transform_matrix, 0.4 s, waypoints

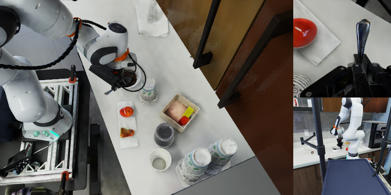R 280 133 74, -16 -19 -97, -75 66 0, 9. Camera 396 -418 1049, 3 45 -89, 100 -7 0
matrix: -0.638 -0.754 -0.158 0.280 -0.730 0.657 -0.188 0.133 0.246 -0.004 -0.969 0.074; gripper: 0.009

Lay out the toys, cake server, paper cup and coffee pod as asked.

matrix: -0.636 -0.754 -0.163 0.277 -0.731 0.656 -0.187 0.134 0.248 0.000 -0.969 0.105; gripper: 0.000
